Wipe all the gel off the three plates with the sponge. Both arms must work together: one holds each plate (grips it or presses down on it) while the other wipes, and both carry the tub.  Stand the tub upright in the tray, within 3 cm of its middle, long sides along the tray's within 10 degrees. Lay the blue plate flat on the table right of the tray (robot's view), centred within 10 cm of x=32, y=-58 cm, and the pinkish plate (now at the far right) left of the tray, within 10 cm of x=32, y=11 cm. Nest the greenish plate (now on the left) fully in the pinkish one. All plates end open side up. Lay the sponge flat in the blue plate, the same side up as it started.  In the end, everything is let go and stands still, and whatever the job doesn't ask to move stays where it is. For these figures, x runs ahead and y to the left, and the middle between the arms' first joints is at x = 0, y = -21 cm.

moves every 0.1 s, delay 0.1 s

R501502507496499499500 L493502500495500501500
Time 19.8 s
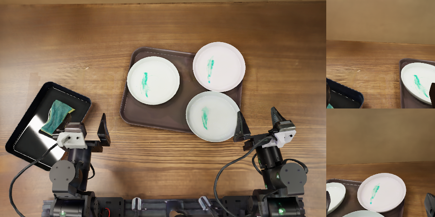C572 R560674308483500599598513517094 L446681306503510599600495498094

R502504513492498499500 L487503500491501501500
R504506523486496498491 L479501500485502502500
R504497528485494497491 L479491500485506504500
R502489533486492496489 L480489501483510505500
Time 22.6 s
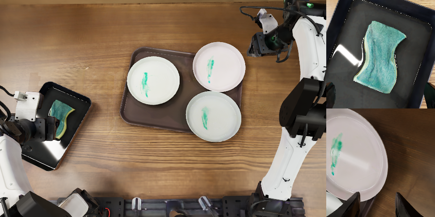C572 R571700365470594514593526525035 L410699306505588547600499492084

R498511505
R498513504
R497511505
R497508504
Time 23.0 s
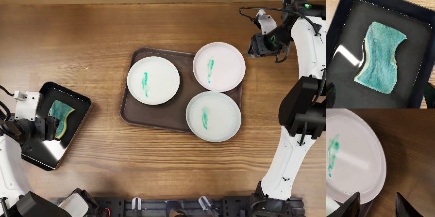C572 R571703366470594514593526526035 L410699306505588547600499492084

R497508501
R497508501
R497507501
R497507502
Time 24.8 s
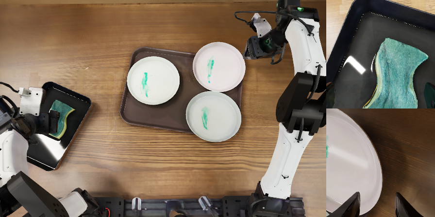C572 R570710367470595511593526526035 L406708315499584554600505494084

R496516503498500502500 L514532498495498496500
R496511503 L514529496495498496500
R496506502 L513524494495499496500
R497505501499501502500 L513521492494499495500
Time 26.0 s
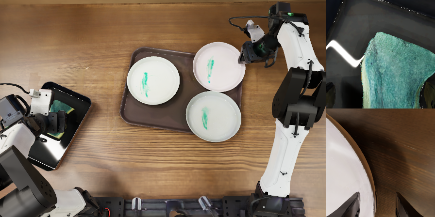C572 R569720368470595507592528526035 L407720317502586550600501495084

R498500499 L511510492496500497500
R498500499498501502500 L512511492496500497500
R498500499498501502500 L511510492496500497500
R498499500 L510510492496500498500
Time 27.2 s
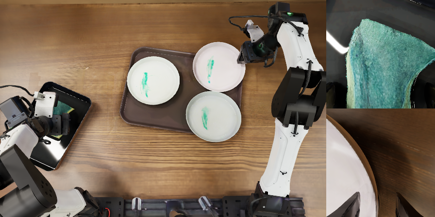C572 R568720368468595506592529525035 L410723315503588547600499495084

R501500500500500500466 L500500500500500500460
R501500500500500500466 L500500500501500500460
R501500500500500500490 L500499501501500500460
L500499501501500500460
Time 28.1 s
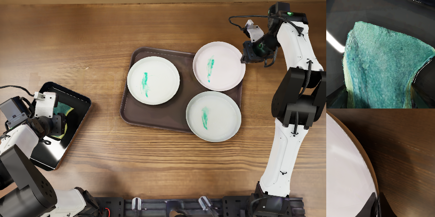C572 R568720368468594506592530525003 L410722315502588548600500495052

L496451506509500505490
L496453506507500504490
L500449514508501505490
L507446518509501505490
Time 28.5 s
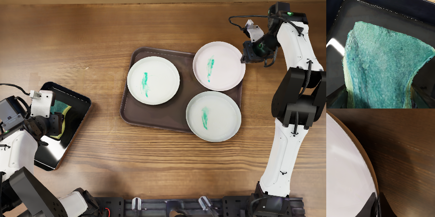C572 R568720368468594506592530525003 L411712314500586551600503495052

L510449518509501504490
L518462519507500503490
L525473521506500502490
L533481521505501502490
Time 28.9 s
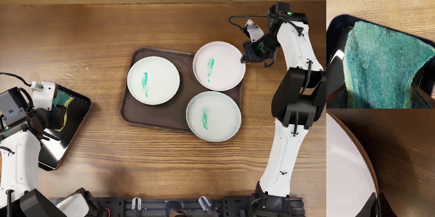C572 R568720368468594506592530525003 L418702318501583556599505491052

L520483516504498502490
L520485515504498501490
L524486516504498501490
L533485519505499501490
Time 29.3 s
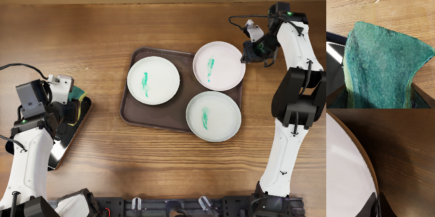C572 R568720368468594506592530525003 L429701322503583556599505487052

L522486515504498501490
L521487515504497500490
L525486518505497500490
L533486521505499500490
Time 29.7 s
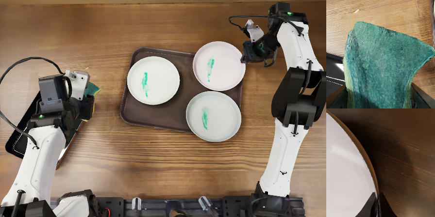C572 R568720368468594506592530525003 L440700325505582557599505484052

L522488518504498500490
L521486520504497501490
L526484523505497501490
L535483526506499500490
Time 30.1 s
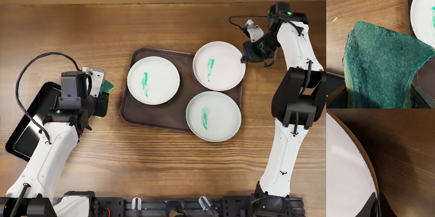C572 R568720368468594506592530525003 L450701328508582556598504481052

L523484522505498500490
L523484522505497500490
L528484524506498500490
L537484526506499499490
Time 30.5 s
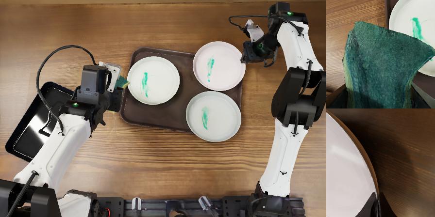C572 R568720368468594506592530525003 L461700332509582557597504478052

L525485522505498499490
L525484522505498499490
L530484524506498499490
L539484525506500499490
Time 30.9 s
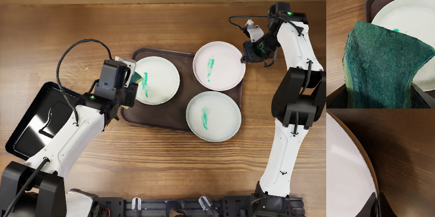C572 R568720368468594506592530525003 L471700336511581557597504476052

L528485521505499499490
L527484522505498499490
L531484524506498499490
L539485525506500499490
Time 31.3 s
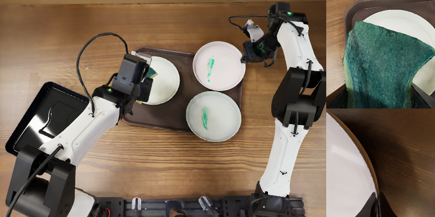C572 R568720368468594506592530525003 L482700340514580558596503473052

L528487520505499499490
L528486521505499499490
L532484523505499499490
L541485524505500499490
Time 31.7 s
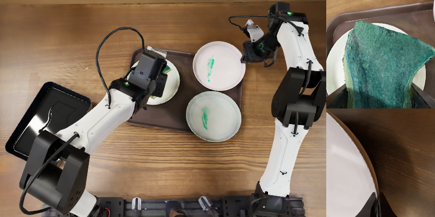C572 R568720368468594506592530525003 L493699344516580559595503470052

L530487519504499499490
L529488519504499499490
L532487520505499499490
L540487523505500499490
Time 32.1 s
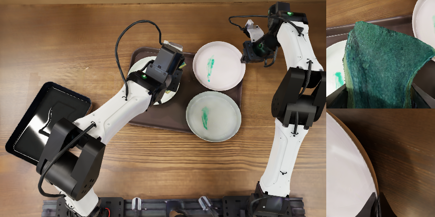C572 R568720368468594506592530525003 L504699348518579559595502468052

L530489517504500499490
L530488518504500499490
L533488520504499499490
L542487523505500498490
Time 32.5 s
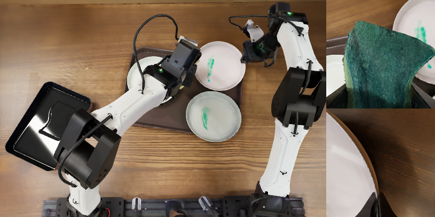C572 R568720368468594506592530525003 L515698352520578559594502465052

L531489517504500499490
L530489517504500499490
L533488519504500499490
L541487522505501498490
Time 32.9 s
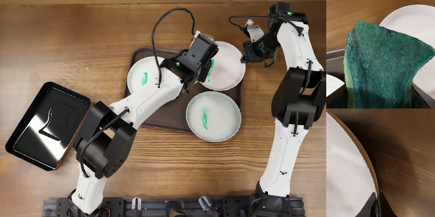C572 R568720368468594506592530525003 L526698356522577559593501463052

L532490516504500499490
L530498515504500499490
L530504517503500500490
L530507517
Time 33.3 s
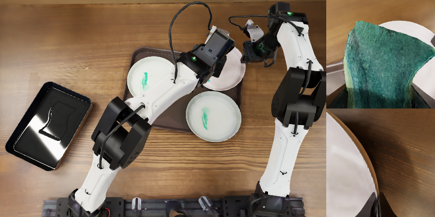C572 R568720368468594506592530525003 L538699360525576559592501460052

L520515511502499501490
L510517507502499501490
L503515507502498501490
L500514507501498501490
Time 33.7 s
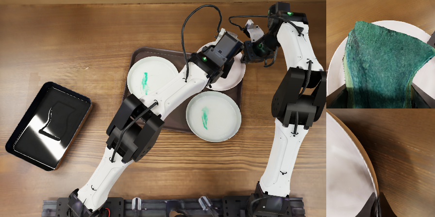C572 R568720368468594506592530525003 L544705362525577558591501458052

L499516505500498502490
L498517504501498502490
L498514505
L497513504501498502490
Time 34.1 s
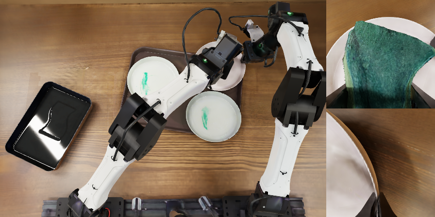C572 R568720368468594506592530525003 L544709363525577558591501458052

L497514503500498502490
L497515503500498502490
L497516503500498502490
L497513503501498502490
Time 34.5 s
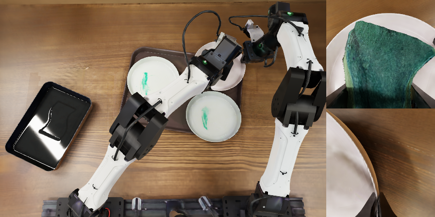C572 R568720368468594506592530525003 L544711363525577558591501458052

L497510503501498502490
L497507503501498502490
L497506503501498502490
L497506503501498502490
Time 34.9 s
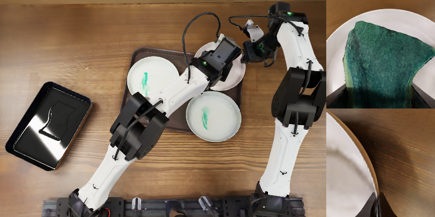C572 R568720368468594506592530525003 L544713363525578558591502458052

L497506503501498502490
L498505503
L499502502
L500499502
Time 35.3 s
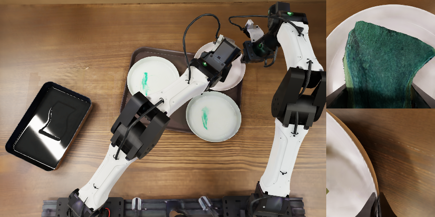C572 R568720368468594506592530525003 L543715363523578558591503460052

L501496502
L501496502
L501496501
L501496501
L501496501
L501496501
L502496501
L501496501
L501497501
L501497501
L501497501
L501497501
L501497501
L501497501
L501498501
L501498500
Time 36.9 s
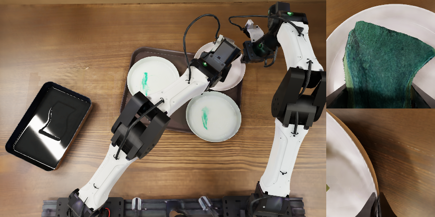C572 R568720368468594506592530525003 L543715363522578559592504460052

hold
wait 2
L502510502
L503519504
L505518517
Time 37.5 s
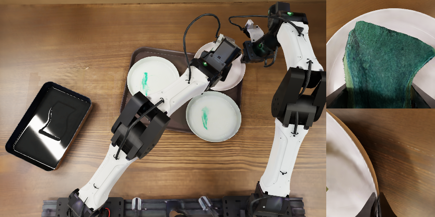C572 R568720368468594506592530525003 L544714364523577560592503460052

L505515528498500502490
L504510522
L490508508
L475509495
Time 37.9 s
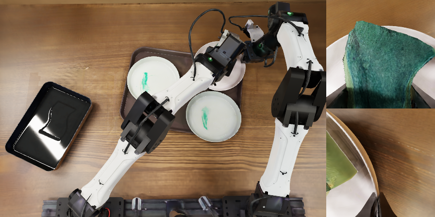C572 R568720368468594506592530525003 L549717370524576560592503460052

L473513478497501502490
L473512466496501504490
L487514465496501504490
L501515466496500504490
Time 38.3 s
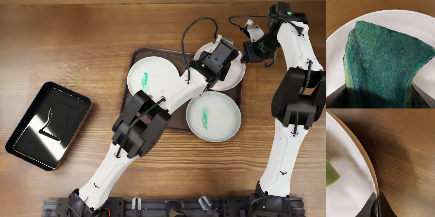C572 R568720368468594506592530525003 L544718365525575561592502460052

L512513481497500504490
L520510492497500503490
L517506512497500502490
L510507528
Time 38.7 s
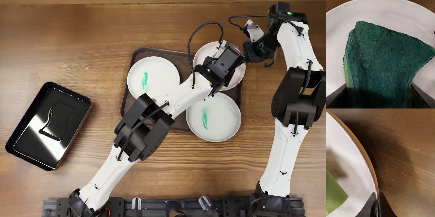C572 R568720368468594506592530526003 L548718362524576560591503459052

L495507530
L482507529
L470509515
L466512501
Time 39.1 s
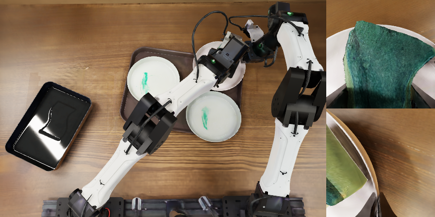C572 R568720368468594506592530526003 L550717369524576560592502461052

L470515479498501503490
L471516466496501505490
L484518464495501506490
L498519466496500506490
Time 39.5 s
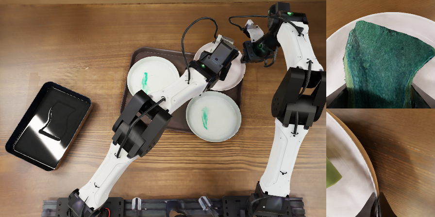C572 R568720368468594506592530526003 L544718366526575561592500460052

L510516481497500505490
L519513491497500504490
L518510510497501502490
L511510527
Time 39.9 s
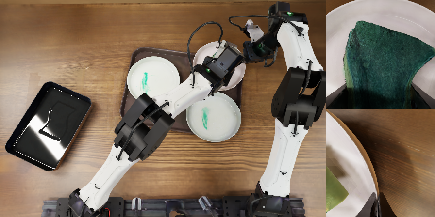C572 R568720368468594506592530526003 L548718362524576560591503460052

L492510514
L477510498
L473500490497500503490
L475486488495500505490
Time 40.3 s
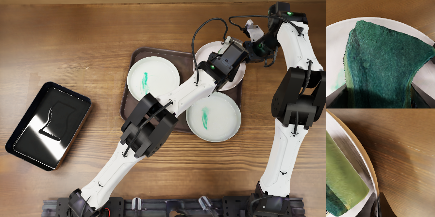C572 R568720368468594506592530526003 L551718365526574561592501460052

L481472490497500504490
L487457492
L490451495
L489447495502500499490
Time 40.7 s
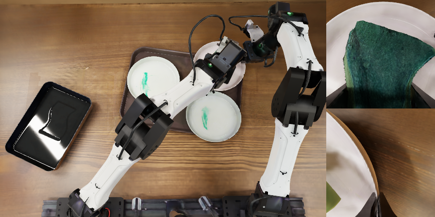C572 R568720368468594506592530526003 L546714361522579557592504460052

L488445494501499499490
L489449495502498498490
L479457496503494496490
L466468494501491497490
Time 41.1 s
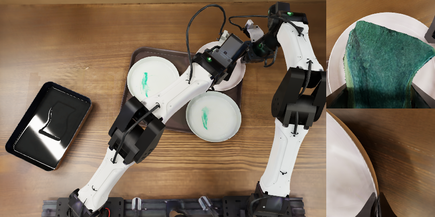C572 R568720368468594506592530526003 L543703359521580557592504460052

L453482491498488499490
L446493492497486499490
L444499492497484499490
L444500491497484500490
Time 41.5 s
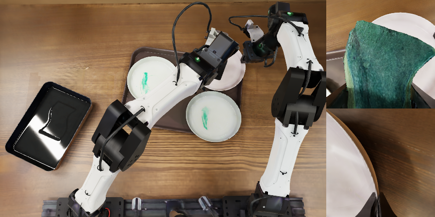C572 R568720368468594506592530526003 L533697355518580557595501469052

L445498490497484499490
L445497490498484499490
L445497490498484499490
L445498490498484500490
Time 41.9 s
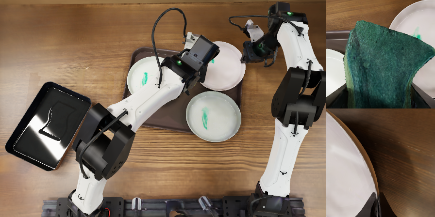C572 R568720368468594506592530526003 L518698352510582556599499483052

L445500489497485500490
L445501488497485500490
L445501488497485500490
L445501487497485500490
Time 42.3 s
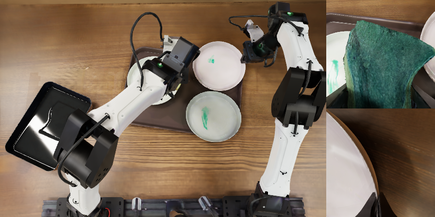C572 R568720368468594506592530526003 L503698349503584554600498497052

L445502485497485500490
L446504484496485500490
L451504485496487500490
L457504486496488501490
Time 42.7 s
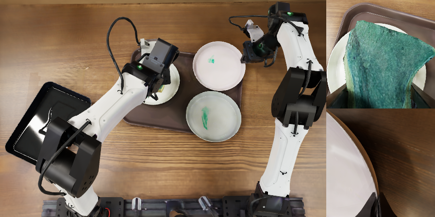C572 R568720368468594506592530525003 L489698346497585552599496512052

L464505486496490501490
L471505487497492501490
L474504488497494501490
L475504488497494501490
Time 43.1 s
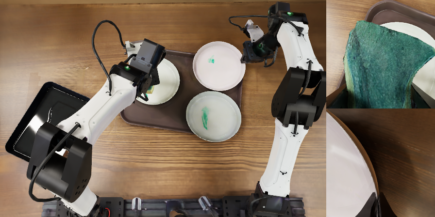C572 R568720368468594506592530525003 L481698345493586550598496520052

L477504488497495501490
L479504488497496501490
L480505488497496501490
L481505488497496501490
